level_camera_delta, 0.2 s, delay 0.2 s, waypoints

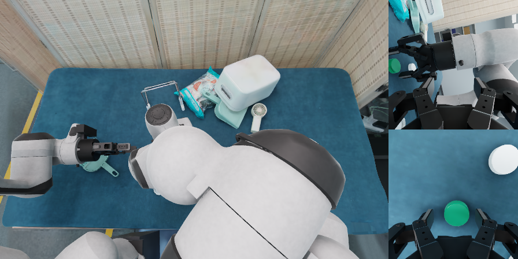R -100 843 250, 0 100 1, 38 0 -93, 65. L -226 695 213, 100 -1 5, 0 -98 -18, 61. Camera 864, -2 93 37, 100 2 0

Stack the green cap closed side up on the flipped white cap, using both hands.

R502498497500499500460 L500500500500500500499
